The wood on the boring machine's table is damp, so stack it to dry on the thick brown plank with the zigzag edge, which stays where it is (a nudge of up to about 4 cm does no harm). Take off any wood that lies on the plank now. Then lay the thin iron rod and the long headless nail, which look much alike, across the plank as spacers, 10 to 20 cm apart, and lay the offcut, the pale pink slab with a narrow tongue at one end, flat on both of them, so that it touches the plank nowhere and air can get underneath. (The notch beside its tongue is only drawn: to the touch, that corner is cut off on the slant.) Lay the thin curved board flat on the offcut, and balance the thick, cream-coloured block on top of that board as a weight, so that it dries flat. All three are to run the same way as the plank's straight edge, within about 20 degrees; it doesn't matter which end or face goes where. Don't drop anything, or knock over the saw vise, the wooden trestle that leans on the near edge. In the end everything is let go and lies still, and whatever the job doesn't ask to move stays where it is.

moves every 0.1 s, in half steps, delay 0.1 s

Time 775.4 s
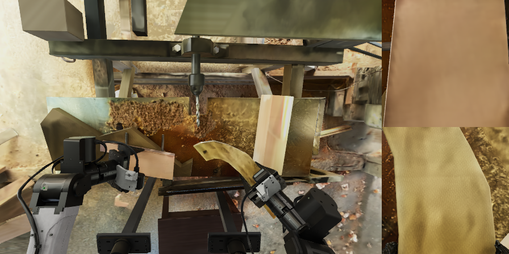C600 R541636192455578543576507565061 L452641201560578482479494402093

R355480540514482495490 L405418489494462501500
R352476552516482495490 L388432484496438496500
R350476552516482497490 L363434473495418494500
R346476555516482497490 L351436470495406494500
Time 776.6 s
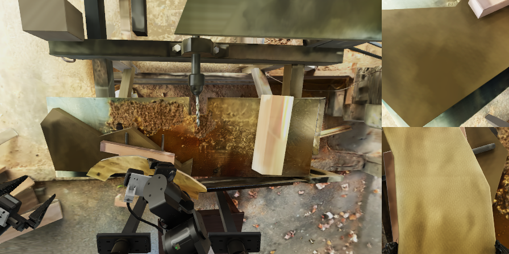C600 R464635197440578518535505594061 L384622185542579545580491440093

R461536538514502503490 L464474497501480508500
R481554532512504501490 L478474502503488510500
R487544515508500501490 L486472503505496510500
R490536501504496500490 L492470503507498507500
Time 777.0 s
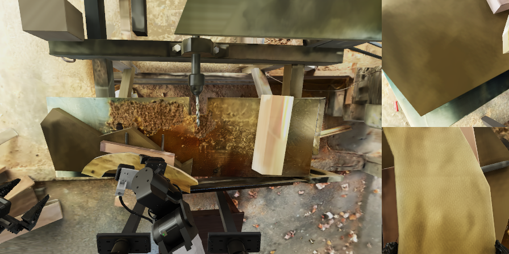C600 R461642197441579516533506594061 L382622184540579546583490445093

R486518505504496502490 L492470503507500507500
R485508507506496503490 L492470503507498507500
R485506509508496503490 L492470503507498507500
R485506509508496503490 L492470503507498507500
R485506509508496503490 L492470503507498507500
R485506509508496503490 L492470503507498507500
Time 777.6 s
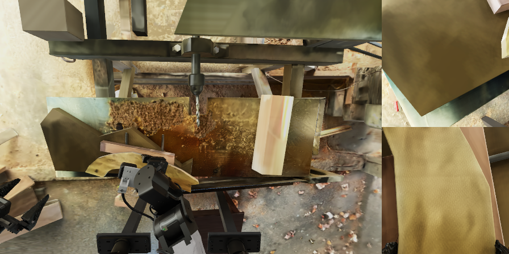C600 R461643197441579515533507594061 L382622184540579546583490445093

R487506509506496503490 L492472503507498507500
R488504505506496501490 L494478501505498506500
R492500503 L496490498
R496500502
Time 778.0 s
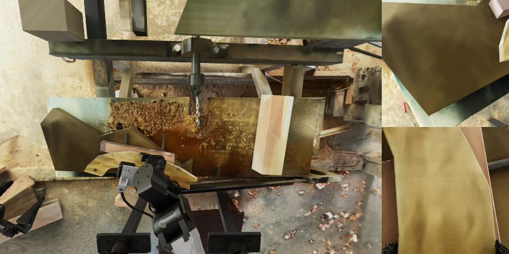C600 R460644198440578516531505595061 L381618184537579549583495445093

L498504500
L500504500
L500504500
L500504500
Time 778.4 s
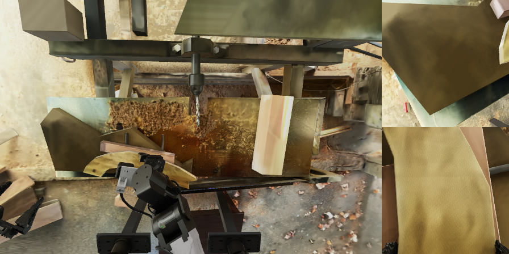C600 R459644198440578516531504595061 L381618184537579549583495445093

L500504500
L500504500
L500504500
L500504500
L500504500
R507516493496502496490 L500504500
R511534487491502495490
R511532487491502495534
R513530487491502493534
R526508475487498493523
R541488464485496491500
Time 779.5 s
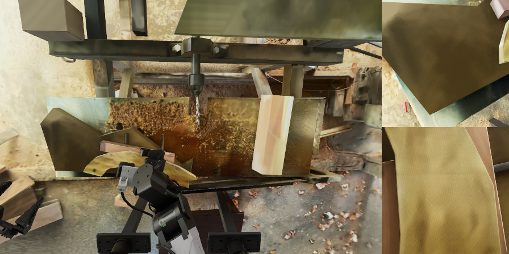C600 R459645197439578516531504595094 L381618184537579549583495445093

R553450465489496493500
R559412470492498497500
R584404472492508499500
R600416471488514497500
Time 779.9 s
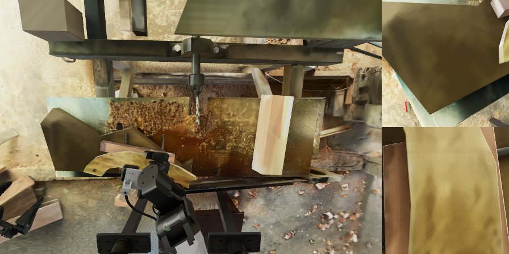C600 R466639195441579514530506595094 L381618184537579549583495445093

R631452488483536494500
R660490495475554488500
R677510498471562491500
R679508501469566493500
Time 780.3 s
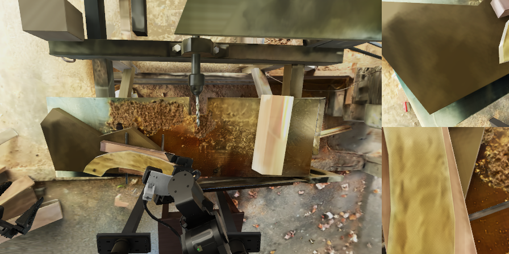C600 R487634198445580522549510586094 L381618184537579549583495445093

R671498500472564499500
R660492497472562505500
R657492503473560509500
R656494514473560511500
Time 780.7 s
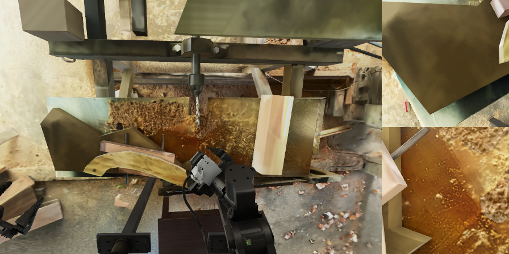C600 R514635202453582532575518564094 L381618184537579549583495445093

R654494512473560513500
R652496512473560515500
R650502512473560517500
R652508510472560519500
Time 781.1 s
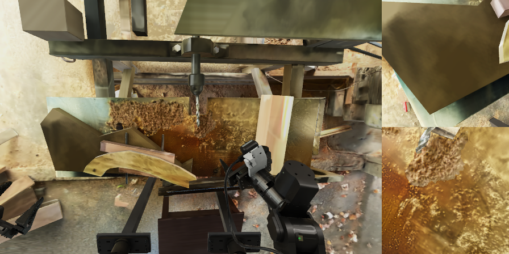C600 R541635207461583541590525536094 L381618184537579549583495445093

R650506510474560521500
R648504512478560522500
R634504520486554519500
R623508529493548515500
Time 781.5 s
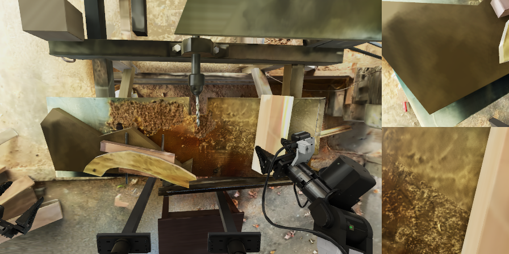C600 R568636212470583548595532505094 L381618184537579549583495445093

R580544517493538509500
R549580505492530505500
R506598497492518501500
R481608494490512501500
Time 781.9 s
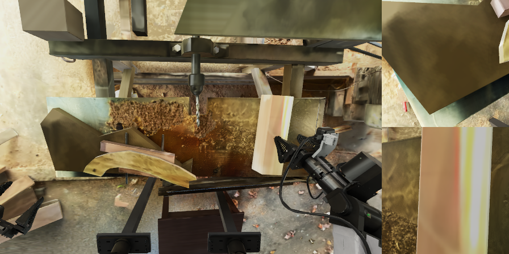C600 R577645214474582550593535491094 L381618184537579549583495445093

R475588494492508499500
R474564498496504496500
R484534505500504498500
R493516509504502500500
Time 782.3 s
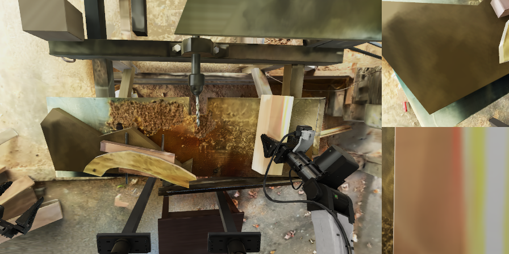C600 R572657213474583549593535490094 L381618184537579549583495445093

R499510506
R496512498
R493514493494504503500
R491514491492504503500
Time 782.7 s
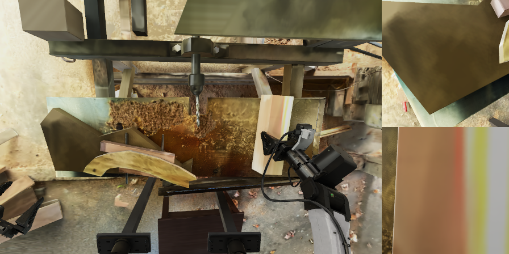C600 R573656215475582552594534492094 L381618184537579549583495445093

R491514489492504503500
R491514489492504503500
R495514490492504503500
R499510492494502503500
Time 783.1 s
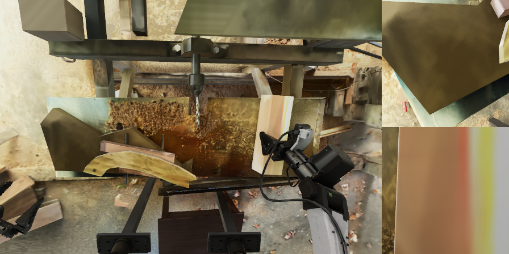C600 R571657215474582551593535490094 L381618184537579549583495445093

R501506494
R502502496
R502500496
R502500496
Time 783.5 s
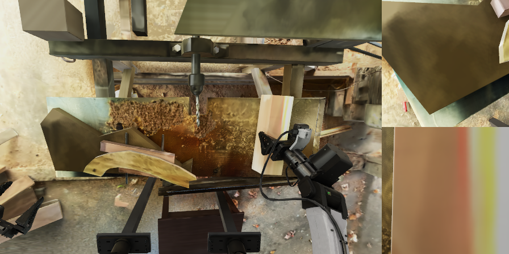C600 R571658214474582550593535490094 L381618184537579549583495445093

R502500496
hold
hold
hold
hold
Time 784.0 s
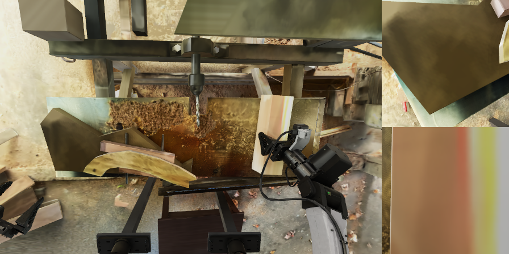C600 R571658214474583549593536489094 L381618184537579549583495445093

hold
R504472522512498497460
R506448542524496496460
R506452538524496498470
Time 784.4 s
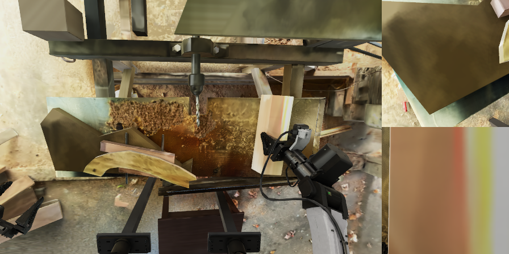C600 R572658214475583549593535489067 L381618184537579549583495445093

R501458536522496498479
R499458534522496498479
R499460532520496500479
R501426530520496498490
R501392530522496498490
R494366527522492496490
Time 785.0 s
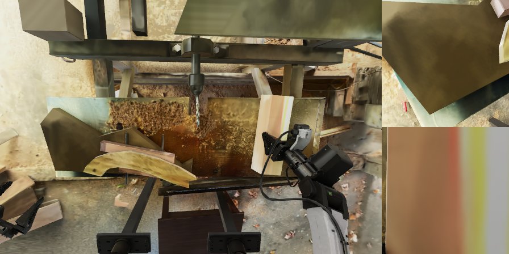C600 R571657213474584548593535488067 L381618184537579549583495445093

R488342525526486494490
R456326522532474495490
R423316519538462498490
R378320509538448498490
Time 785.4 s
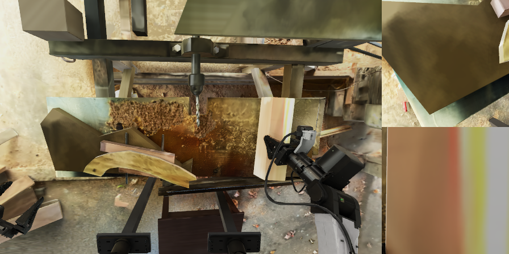C600 R569648212472585544593535491067 L381618184537579549583495445093

R345332498536436503490
R324342490535430505490
R320348483535428507490
R319356481535428507490
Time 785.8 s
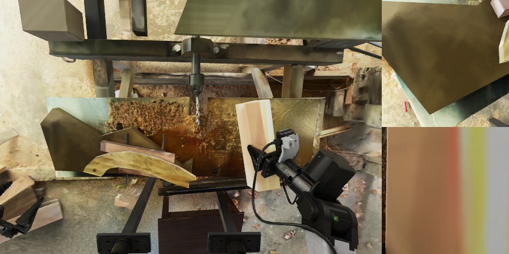C600 R547637209461585535592534520067 L381618184537579549583495445093

R321360479535430509490
R319382479531430511490
R317404477525430514490
R316414471524428516490
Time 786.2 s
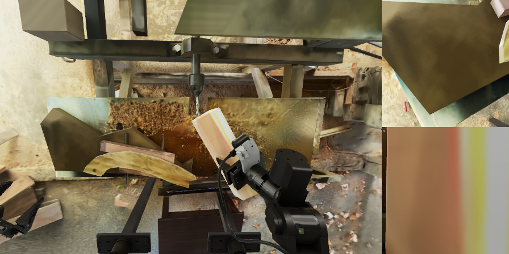C600 R522630205452585521580532550067 L381618184537579549583495445093

R318422467522428518490
R318436465518428518490
R319444459512430519490
R325444458512432519490
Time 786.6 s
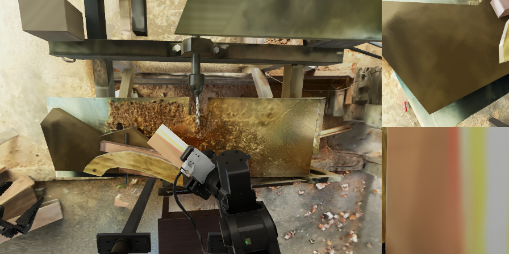C600 R496627200448585505558530576067 L381618184537579549583495445093

R333438457510434521490
R356436461510444523490
R376436467508452523490
R409440472506464524490
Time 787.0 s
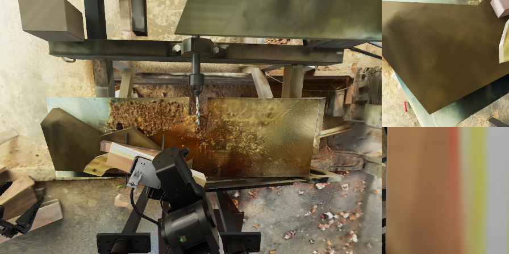C600 R473626197448585492533528590067 L381618184537579549583495445093

R429444476504474524490
R443448475502478524490
R446448477502480524490
R443452475500480524490
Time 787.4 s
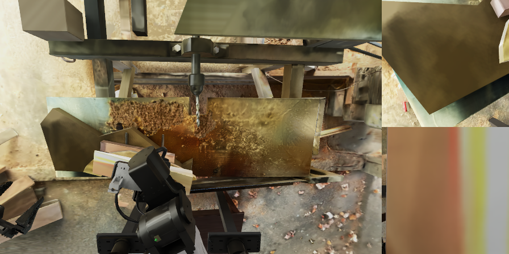C600 R467626196449585488526529592067 L381618184537579549583495445093

R441458471498478522490
R445470469494480523490
R449480471490484523490
R455486486490488527490
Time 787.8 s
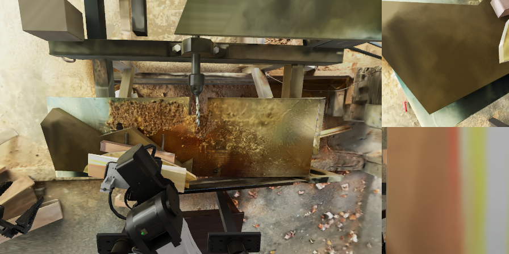C600 R462630195451585482520531593067 L381618184537579549583495445093

R454488502495492531490
R469504509496496520490
R485516509497502508490
R485500509499502510490
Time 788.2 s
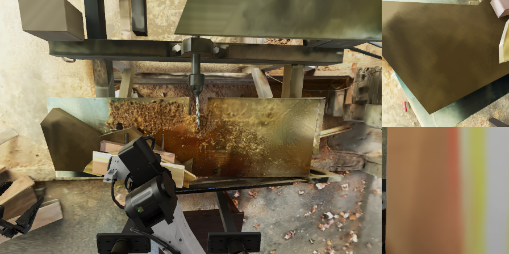C600 R461637194452584476520537591067 L381618184537579549583495445093

R487492507501500510490
R487490507501500510490
R485490507501500510490
R485490509501500510490
R485490509503500510490
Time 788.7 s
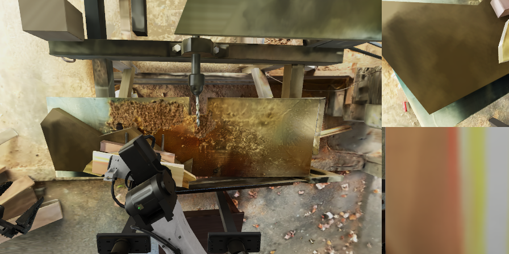C600 R461637194451584476520537591067 L381618184537579549583495445093

R486490505501500510490
R486492503501500508490
R488492503501500508490
R488492503501500508490
R488492505501500508490
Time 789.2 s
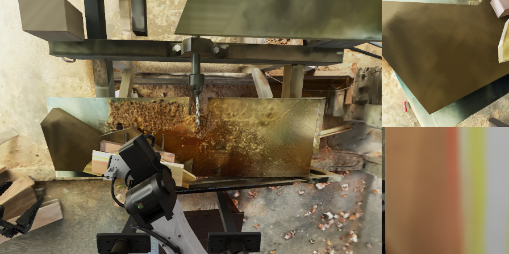C600 R461637194451584476520538591067 L381618184537579549583495445093

R490492503503500508490
R490492503503500506490
R494492503
R498494498
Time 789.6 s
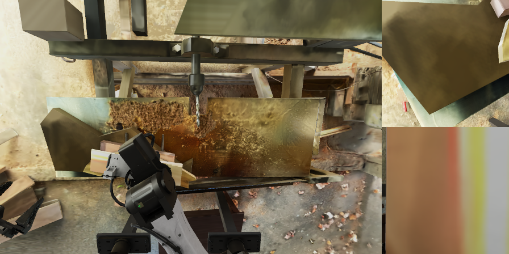C600 R460637195449583477520537591067 L381618184537579549583495445093

R500494496
R500494496
R500494496
R500494498
R500494498
R500494498
R500494498
R500496498
R500496498
R500496498
R500494498
R500494498
R500494498500498502529
R500496498500498502529
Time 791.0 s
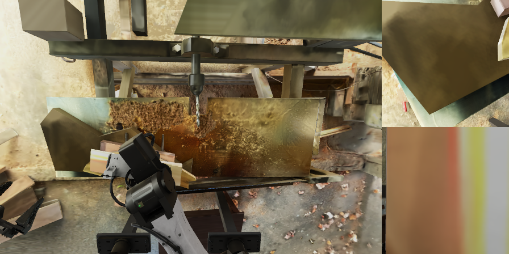C600 R459636195448582477519538590073 L381618184537579549583495445093

R504498498500500498521
R514506499501502490500
R518512498501502488500
R518514498499502488500
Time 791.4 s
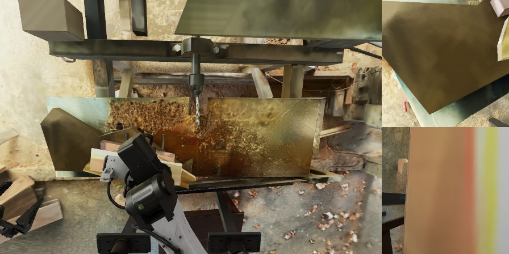C600 R457634195444579476516539591094 L381618184537579549583495445093

R544524500504502474500
R568528502506500461500
R577498507515500464500
R579462511519498470500
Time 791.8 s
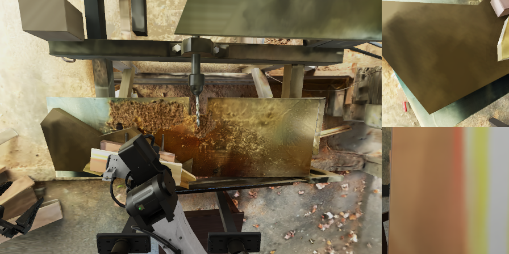C600 R462636196453586480520532593094 L381618184537579549583495445093

R578430521526502479500
R579414529531504485500
R577426527529516489500
R576446523525528492500
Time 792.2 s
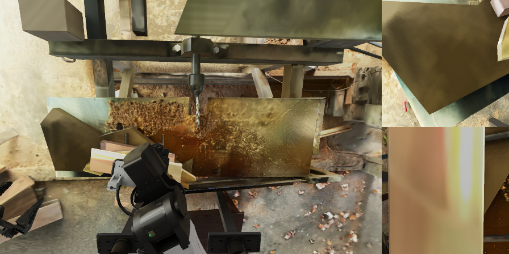C600 R472623200457590495523517596094 L381618184537579549583495445093

R575470507517536492500
R569482506514542495500
R568488502512546497500
R572488497512550497500
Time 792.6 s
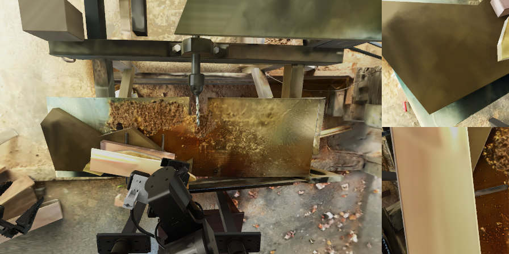C600 R484618195460591505537511592094 L381618184537579549583495445093

R580484493512552497500
R585482490512554497500
R585476490512554499500
R585474490514554499500
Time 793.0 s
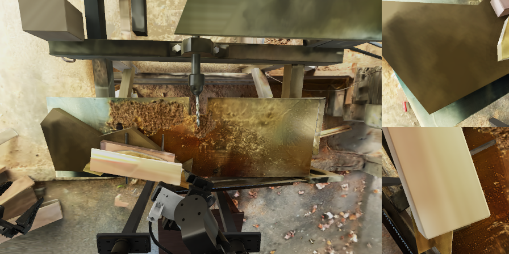C600 R498615188463591517557508582094 L381618184537579549583495445093

R550462495513536507500
R516454499512518517500
R497468510509508515500
R491490513503506512500
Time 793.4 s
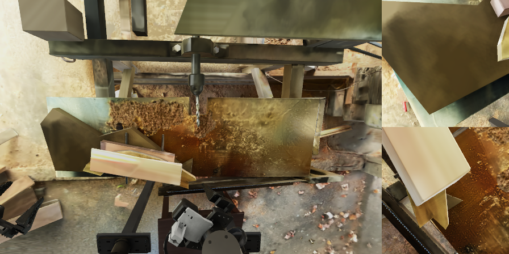C600 R504607184461588528565505575094 L381618184537579549583495445093

R493502515501506506500
R496506516498506504500
R496504516500506504500
R496504516500506504500
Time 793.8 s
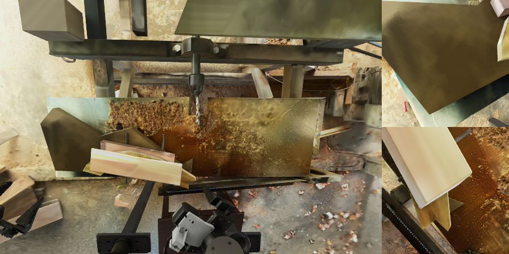C600 R503607184460587528566506575094 L381618184537579549583495445093

R496504516500504504500
R497506512
R499508508
R499510506
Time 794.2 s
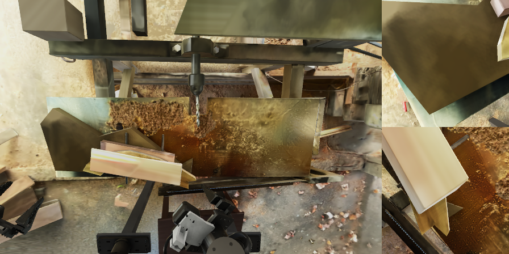C600 R503607186459586530567506574094 L381618184537579549583495445093

R500510502
R500508500
R502504500
hold
